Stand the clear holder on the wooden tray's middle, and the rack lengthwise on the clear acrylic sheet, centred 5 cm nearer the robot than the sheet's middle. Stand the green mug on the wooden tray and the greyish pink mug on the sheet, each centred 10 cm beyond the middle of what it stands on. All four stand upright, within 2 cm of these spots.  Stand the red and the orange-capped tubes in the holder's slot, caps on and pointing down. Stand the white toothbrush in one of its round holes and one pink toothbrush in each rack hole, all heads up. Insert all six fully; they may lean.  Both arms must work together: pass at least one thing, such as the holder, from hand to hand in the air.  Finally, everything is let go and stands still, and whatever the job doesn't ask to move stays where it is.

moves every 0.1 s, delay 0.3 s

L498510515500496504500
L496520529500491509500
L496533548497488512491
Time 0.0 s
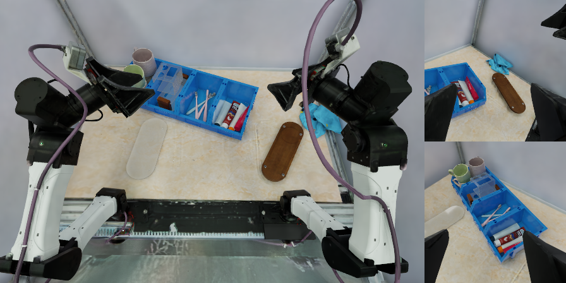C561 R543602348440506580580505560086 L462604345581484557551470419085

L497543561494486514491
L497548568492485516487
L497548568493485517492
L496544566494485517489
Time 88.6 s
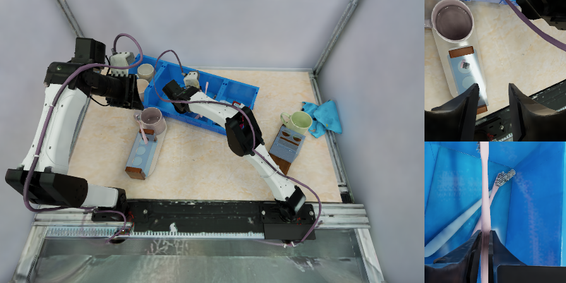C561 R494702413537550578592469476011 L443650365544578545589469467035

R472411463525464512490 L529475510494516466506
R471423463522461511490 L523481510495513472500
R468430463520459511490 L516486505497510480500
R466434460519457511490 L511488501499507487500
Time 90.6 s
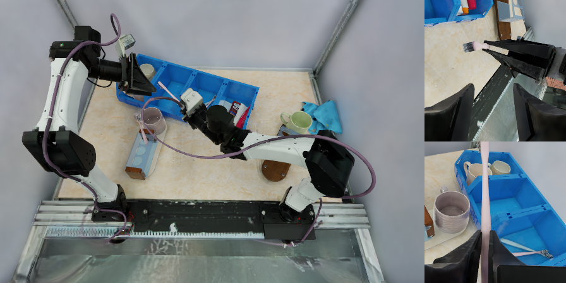C561 R477656370432504574570472566011 L456640371586546521550424458045

R498501500
hold
hold
hold
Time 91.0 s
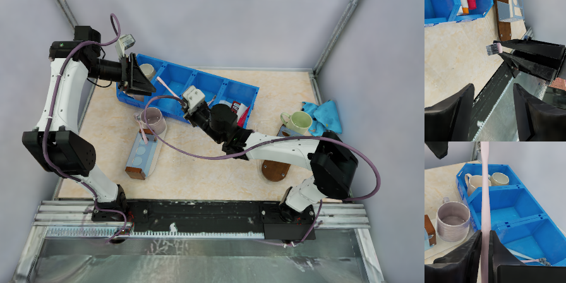C561 R477652369431499573570473566011 L456640371586546521550424459045

hold
hold
hold
hold
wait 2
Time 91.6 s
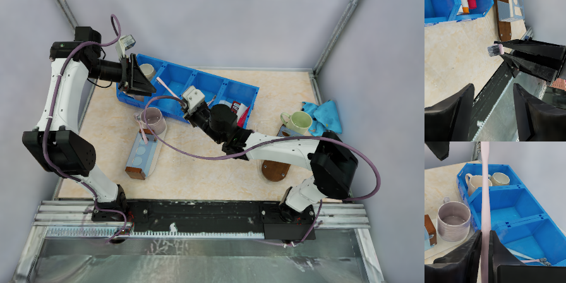C561 R476652369431499572570473566011 L456640371586546521550424459045

hold
R499502500
R499502500
R499502500 L515502511502497501500
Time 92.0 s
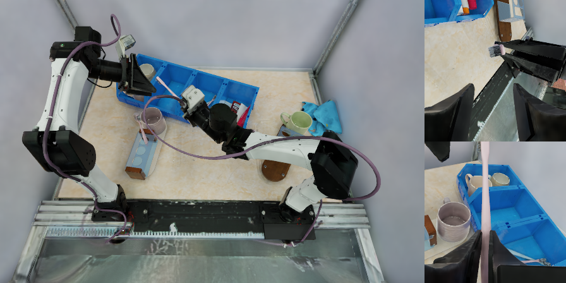C561 R476651369431500572570473566011 L456640371586546521550424459045

L530503523504495501500
L539507524505496500495
L542505521506497500495
L534506514504498500488
L529507508503499500492
L519503505503500500494
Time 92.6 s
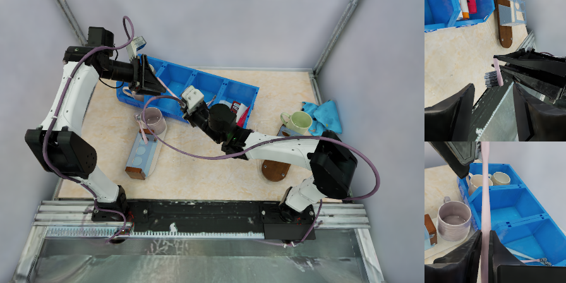C561 R476652369431500572570473566011 L465644374586547521551424460043

L510500504
L503495505504499500468
L501495504504499500468
L501495503503499500480
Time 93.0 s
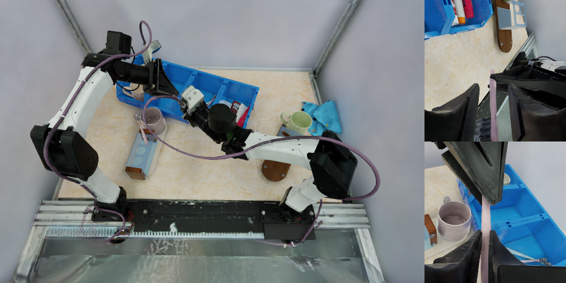C561 R476652369431500572570473566010 L473648375586547520551424460033

L502495502503499500489
L501495502503500500489
L501495501503500500489
L501495501
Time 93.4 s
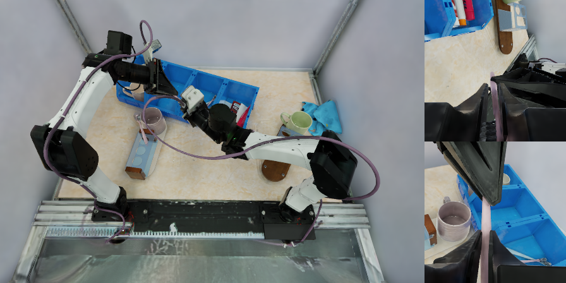C561 R476652369431500572570473566010 L473648376586547521551424460012

L501496501
L501496501
L501496500
L501496500
L501497500
L501497500
L500497500
L500497500
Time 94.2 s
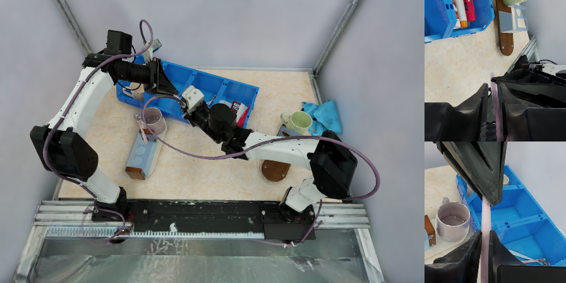C561 R476651369431499573570472566010 L474647376585547523552425459012

L500497500
L500497500
L500498500
L500498500
L500498500
L500498500
L500498500
L500498500
R500502500
R500502500
R500503500
R500503500
R500503500
R500503500
R500503500
R500503500
R500503500500500500522
R500502500500500499522
R500502500500500499520
R501499501 L500505498497500500491
R501495501 L499509497495499501491
R501495501 L499510498495499501491
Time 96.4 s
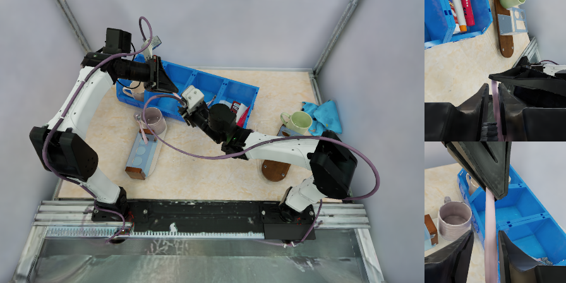C561 R476653369431501572570474567030 L474645377586545524551426455011

R501495501 L499510498495499501491
R514504490501501498500 L499510498495499501491
R527514478499502496500 L499510498495499501491
R544507466497505501500 L482523494497494513491
R554489459496509507500 L464535492501489524491
R546492485490518510500 L448538485505484533491
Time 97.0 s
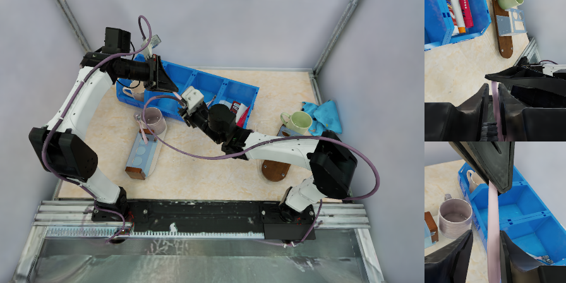C561 R477655368431503572569473567031 L474645376586545523550426455011

R536509513483527509500 L437535480510482538491
R522539540475534503500 L432529477513482540491
R514554550470537499500 L431527477514482541491
R513549553470539500500 L431528478513481541491
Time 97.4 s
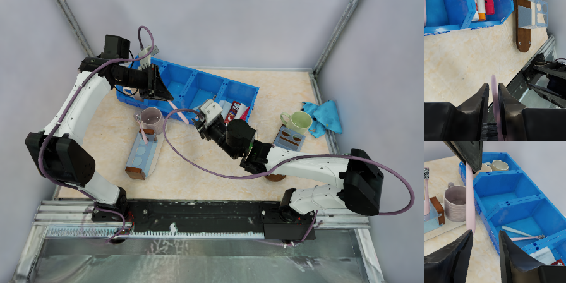C561 R489652357435501576575480563031 L467653372576558529565436460011

R516536552473540502500 L431529479512481540491
R517531549474541503500 L441527482512484534491
R519534546474541501500 L451523484512487529491
R522536542473541499500 L465524489508491522491
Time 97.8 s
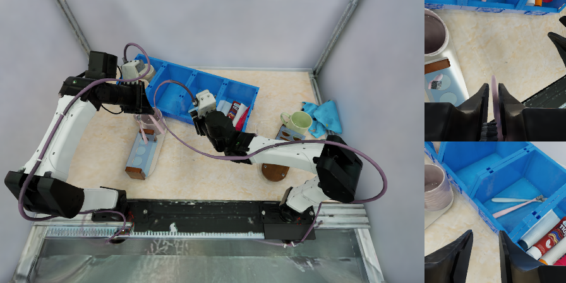C561 R490668369457523588588490546031 L452658364552572546585462463011

R525536539472541497500 L474524495506494517491
R524534541475539497500 L483517504504495511491
R523533543477537496500 L488509509503497508491
R520533541483529496500 L492500512504498506491
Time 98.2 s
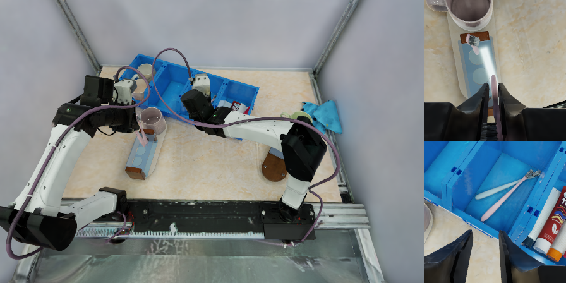C561 R490678387491547588600502509031 L438667354525578558596490472011

R515531538488523497500 L494497512505498505491
R517521519492515496500 L494498511504498505491
R516508505495510496500 L494498510504498505491
R517498495497506496500 L496499508503499504491
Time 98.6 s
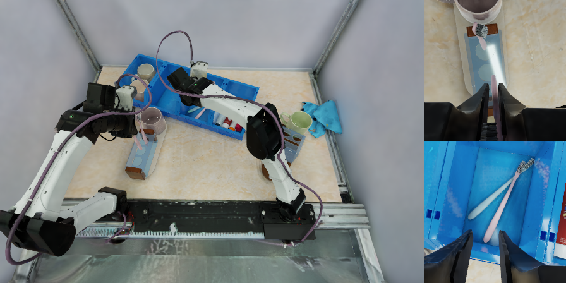C561 R489687405515563576597504478031 L436670353521579558596494474011

R514491495499504497500 L497500505501499503491
R511490498500503498500 L499500503
R510490499501503498500
R509489500501503498500
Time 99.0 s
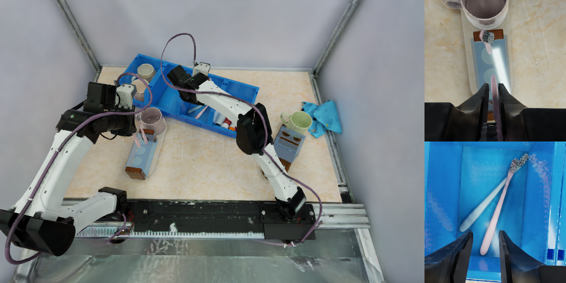C561 R491694409522567571595501469031 L435670355518577561597498475011

R507489502502502499500 L500498499
R505490502502502499500 L501498499
R504494502 L501498499
R502495501 L501498499
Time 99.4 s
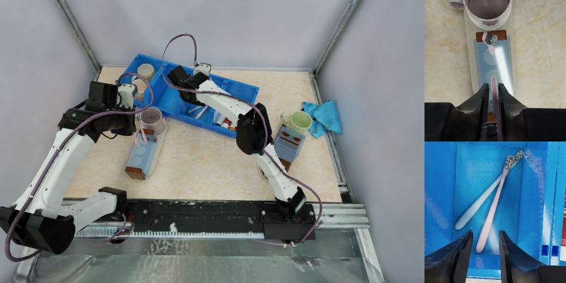C561 R492693408524568569595499468031 L434671356516578561597500475011

R501496501 L500498499
L501498499
L500498500
L500498500
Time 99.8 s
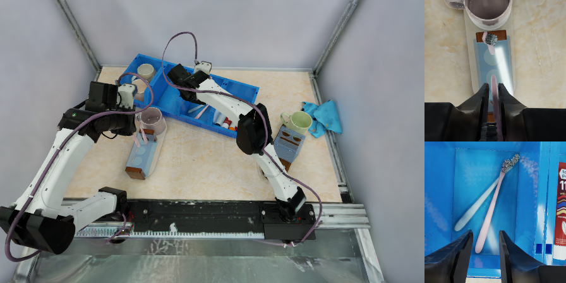C561 R493691408525567570594499467031 L434671356516578561597500475011

hold
hold
hold
hold
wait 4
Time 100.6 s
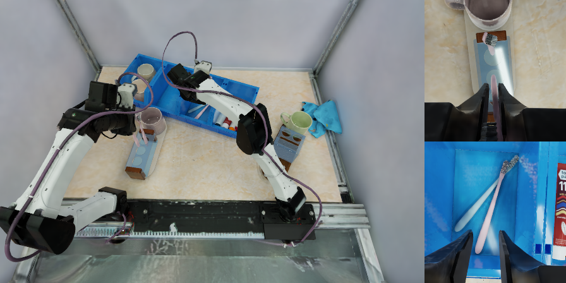C561 R493691408525567570594499467031 L434670356516578561597500475011

R498515503498501503500 L501510503501500498491
R496530505495502506500 L501520508501500497491
R496547508493503505505 L502535509498500497491
R498562509491503504505 L502548510493500498491
R498568508491502502500 L503546510492501499491
R496567505491501501500 L504539510494501499491
R495559500493500501500 L503532506496501499491
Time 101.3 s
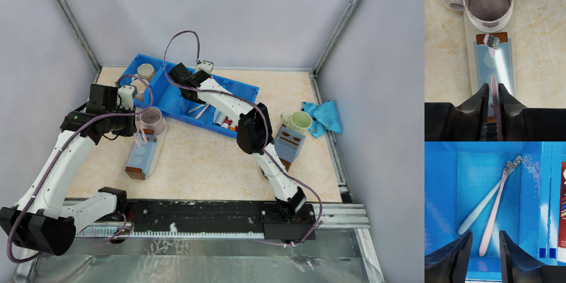C561 R493692409524567570594503465032 L434673356516577562597499476011

R495551498494499501500 L502528500497501499491
R496548495495499500500 L502520500
R496545495495499500500 L501515500
R496541494495499499500 L501512500
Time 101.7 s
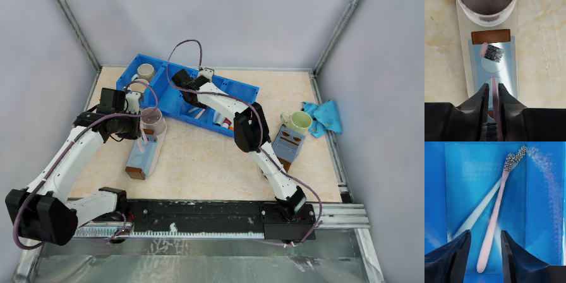C561 R494705412525571566592502462035 L434685358516582555597498476011

R496540492494498499500 L501511499
R497537492494498498500 L501511499
R499536492493499498500 L501511499
R499532493494499499500 L501509500
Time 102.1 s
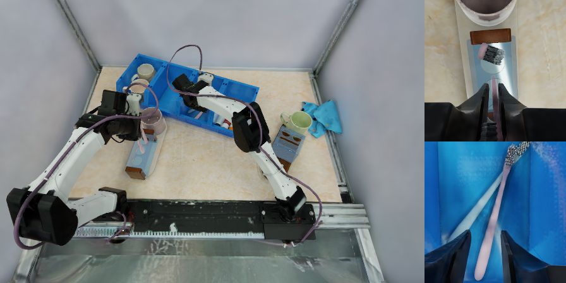C561 R494710412525571566592503462035 L434686358516582555597497476011

R498531493494499499500 L501506500
R498529494494499499500 L501503500
R498529493494498499500
R499527494495499499500
